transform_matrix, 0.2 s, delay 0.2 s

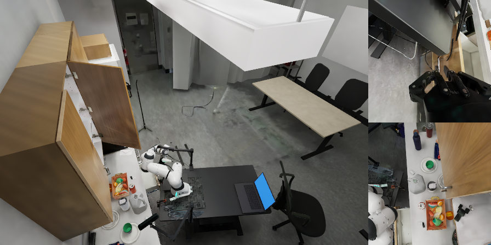R 214 -331 -74, 35 62 -71, 78 23 58, 24. Camera -3 1060 2001, -6 -74 -67, -100 8 0
matrix: -0.526 0.777 0.346 0.214 0.752 0.235 0.616 -0.331 0.397 0.584 -0.708 -0.074; gripper: 0.024

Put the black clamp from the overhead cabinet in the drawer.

matrix: -0.401 0.914 0.051 0.268 0.725 0.283 0.628 -0.289 0.559 0.289 -0.777 -0.008
